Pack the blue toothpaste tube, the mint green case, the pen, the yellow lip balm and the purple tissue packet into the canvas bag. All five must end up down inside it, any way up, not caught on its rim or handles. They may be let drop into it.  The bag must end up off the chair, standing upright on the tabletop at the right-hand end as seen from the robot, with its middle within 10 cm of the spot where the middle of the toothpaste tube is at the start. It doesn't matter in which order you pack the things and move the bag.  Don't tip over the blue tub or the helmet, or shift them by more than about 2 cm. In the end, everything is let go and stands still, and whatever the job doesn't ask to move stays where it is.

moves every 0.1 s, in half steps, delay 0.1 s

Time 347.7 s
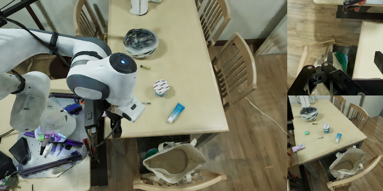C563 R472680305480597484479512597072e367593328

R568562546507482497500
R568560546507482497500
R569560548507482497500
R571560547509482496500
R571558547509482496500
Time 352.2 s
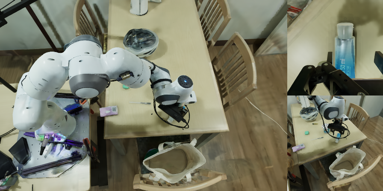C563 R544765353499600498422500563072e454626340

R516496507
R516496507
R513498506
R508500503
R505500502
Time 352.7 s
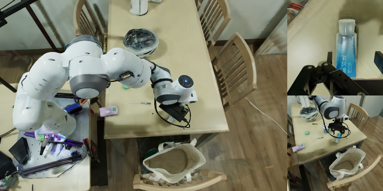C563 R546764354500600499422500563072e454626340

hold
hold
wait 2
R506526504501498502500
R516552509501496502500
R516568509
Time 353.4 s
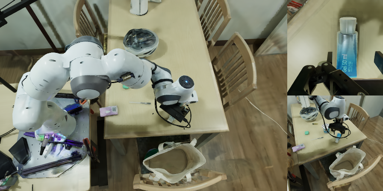C563 R547765355500600500422500562072e455627339

R515576505
R512562502
R509544501
R509522501
R506508500
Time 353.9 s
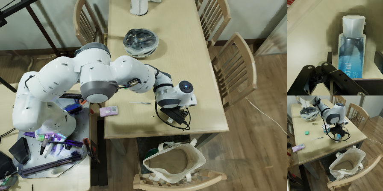C563 R548776356499600501421499561072e460635340

R506500500
R504498499
R502498499497500499460
R500500500497500499460
R499500498498500501460
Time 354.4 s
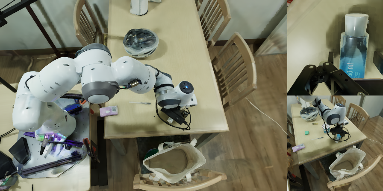C563 R549777356499600501421499561069e460637340

R499500498498500501460
R499500498498500501460
R499500498498500501460
R499500498498500501460
R499500498498500501460
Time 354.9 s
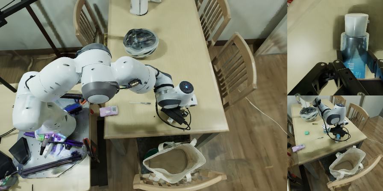C563 R549777356499600501421499561044e460637340

hold
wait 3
R499456496
R497414493
R492382464500508500490
R484362438500516500490
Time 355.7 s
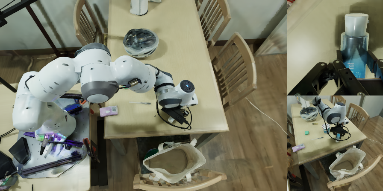C563 R550774356500600500421499561044e459635339

R471384411500522500490
R457416399501524502490
R450446402501524504490
R448472407503524503490
R451484410505526502490
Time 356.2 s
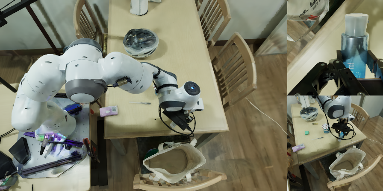C563 R550758340500600498428502569044e454625334

R454488413504526500490
R461488412506526500490
R463488414506524498490
R466488415505524496490
R468488414505524496490
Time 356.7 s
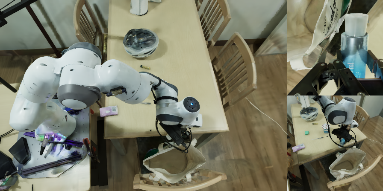C563 R545758321498600498438500578044e452622328

R468488414505524496490
R468488416505524496490
R470490415505524496490
R470490415505524496490
R472490421506524493490
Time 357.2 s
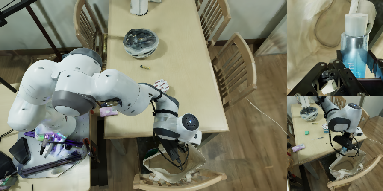C563 R542759303497600498449500586044e451622323

R478490444506518493490
R480492454504516494490
R481492464505512496490
R483492468505512496490
R484494472505512496490
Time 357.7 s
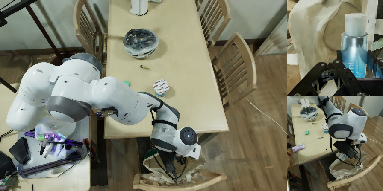C563 R539759291498600498457501591044e451622318

R485494474505510496490
R487494479505510496490
R489494483505508496490
R490496485505508496490
R490496485505508496490
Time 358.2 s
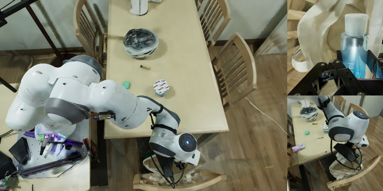C563 R538759286498600498461501592044e450622316

R491496484505508496490
R492496490505506496490
R494496496505504496490
R496496500505504496490
R497496503505504496490
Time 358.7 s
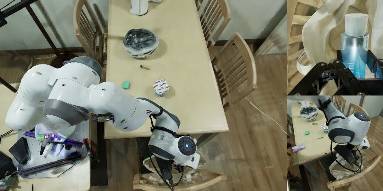C563 R537759284498600499463500593044e450622315

R497496503505502496490
R496496501503502497490
R496496501
R496496500
R494496500
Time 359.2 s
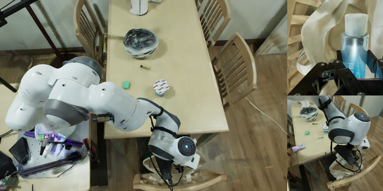C563 R538759284498600500465500594044e450622315

R494496500
R494494502
R496494501
R497494503
R499496503
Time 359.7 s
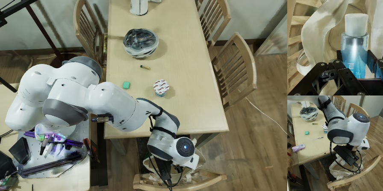C563 R537759284499600500464500593044e450621315

hold
hold
hold
hold
R503502501500500500526
R503502501500500500526
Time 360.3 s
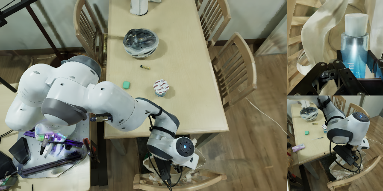C563 R537758284499600500464500593044e449621315

R503502501500500500526
R503502501500500500519
R503502501500500500509
hold
hold
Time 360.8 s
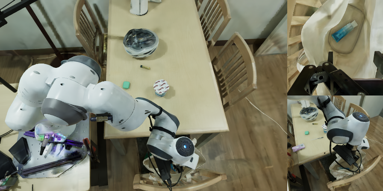C563 R537758284499600500464500593070e449621315

hold
hold
hold
hold
hold
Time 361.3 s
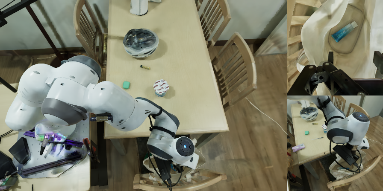C563 R537758284499600500464500593069e449621316

R488502524500502500511
R473500550500504500511
R461500574500506500508
R450496589500510500500
R443488594500514500500
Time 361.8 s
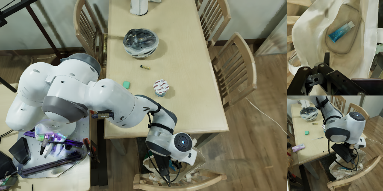C563 R535760290499600500465500594080e449620318

R438484592499516498500
R436482588499516498500
R434482587501516497500
R435482584500516500500
R435484584500516500500
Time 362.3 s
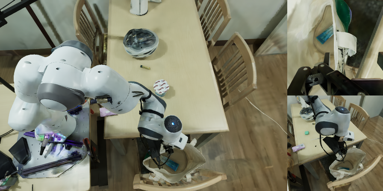C563 R528760306499600500470500595080e445615324

R437484584500516500500
R438484583499516498500
R438484583499516498500
R438484583499516498500
R438484583500516500500
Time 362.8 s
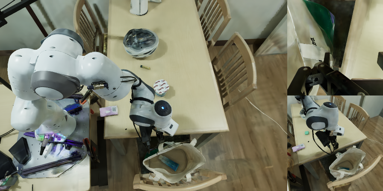C563 R518760323499600500478500598080e440610331

R440484582500516500500
R442486581499516498500
R442486581499516498500
R440486582499516498500
R441486580500516500500
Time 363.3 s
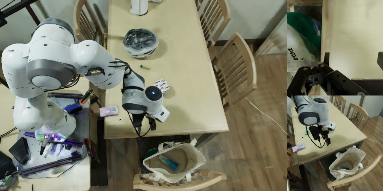C563 R510759338499600500485500599080e435606337

R441486580500516500500
R443486579499516498500
R444486581499516498500
R445486583499516498500
R445486583499516498500
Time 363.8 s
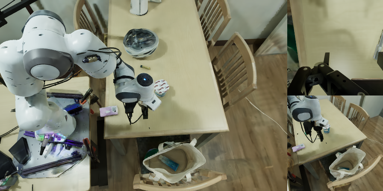C563 R500759356499600500493500600080e430604343

R446488580499516498500
R446488580499514498500
R445488578500514500500
R445488578500514500500
R447488577499514498500
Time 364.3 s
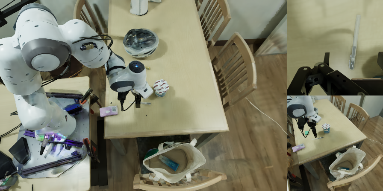C563 R491758372499600500501500600080e426602349

R448488579499514498500
R448490579499514498500
R448492579499514498500
R449494577499514498500
R449498577499514498500
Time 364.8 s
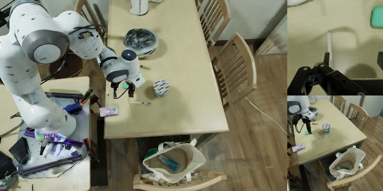C563 R483758387499600501508499600080e422602353

R451502576497514499500
R465502553497510499500
R471510546497510499500
R478516541497508499500
R482520542497508499500
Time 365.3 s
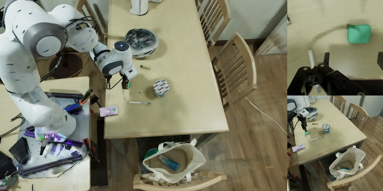C563 R474758401500600501515499599080e419602358

R487520533497506499500
R492526529
R498530522
R499532518
R500530517
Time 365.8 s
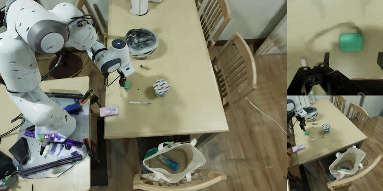C563 R471761406500600501518499598080e419604362

R500528517
R500526517
R500526517
R500524515
R501520513
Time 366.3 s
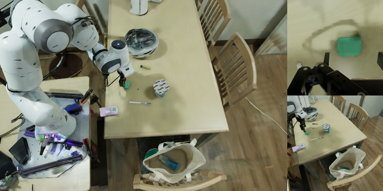C563 R470764407500600501518499598080e421606364

R502514510
R504510509
R503508507
R503508507
R502508506
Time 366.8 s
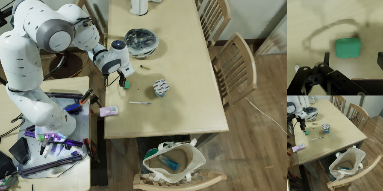C563 R470765408500600501518499598080e421607366

R502508506
R501506504
hold
hold
hold
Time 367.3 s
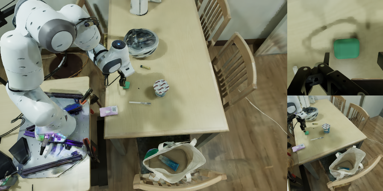C563 R470767409500600500519500598080e422608367

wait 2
R501520493501494502500
R506544487501486502500
R506560487500486500500
R508568488500488500500
R507558495500492500500
R508542499501494502500
